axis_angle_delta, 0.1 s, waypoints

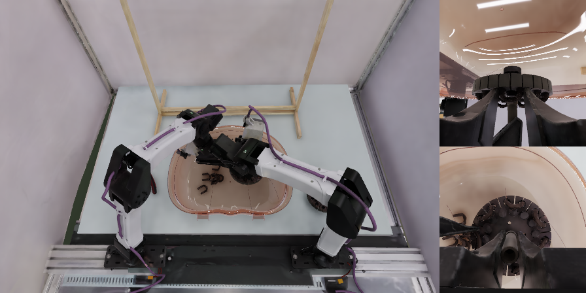R 287 -70 175, 71 -22 -67, -28 -96 2, 15. L 292 -6 134, -8 -36 -93, 98 -20 0, 30. Camera -160 -7 976, 52 3 -85, 1 -100 -4

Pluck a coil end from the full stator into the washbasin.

right position: -0.2 -0.2 -1.3; rotation: -0.75 0.65 -0.10 0.7; gripper: 0.0
left position: -0.1 -0.3 3.4; rotation: -0.97 -0.08 -0.22 2.8; gripper: 0.0
